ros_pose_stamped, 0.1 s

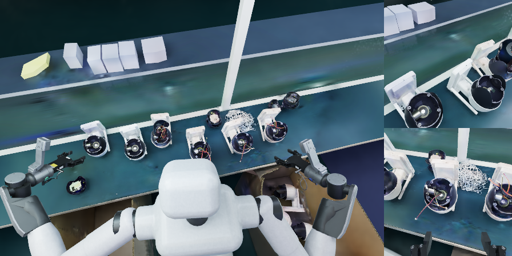R 259 -428 290, 76 32 -57, 37 -93 -2, 70. L 353 531 284, 69 -40 -60, -48 -88 3, 70. Camera -131 18 1223, 53 -4 -85, -9 -100 -1
right_pose: {position: {x: 0.2592, y: -0.4284, z: 0.2899}, orientation: {x: -0.871, y: -0.161, z: -0.453, w: 0.098}}
right_gripper: {position: 0.0704}
left_pose: {position: {x: 0.3534, y: 0.5308, z: 0.2838}, orientation: {x: 0.868, y: -0.215, z: 0.430, w: 0.125}}
left_gripper: {position: 0.0704}

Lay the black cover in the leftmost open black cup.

left_pose: {position: {x: 0.3518, y: 0.5321, z: 0.2749}, orientation: {x: 0.874, y: -0.207, z: 0.422, w: 0.121}}
